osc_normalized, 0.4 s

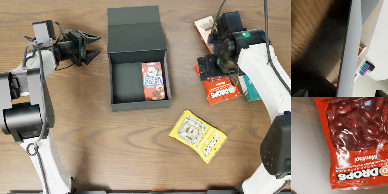R 384 -188 125, 16 0 -99, 13 -99 2, 89. L 508 195 75, 46 -76 -46, 58 -13 81, 48. Camera 34 47 903, 33 -2 -95, -1 -100 2

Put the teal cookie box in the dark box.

[0.013, -0.634, -0.026, 0.000, -0.019, 0.003, -0.99, 0.000, 0.000, 0.000, 0.000, 0.000, 0.000, -0.10]
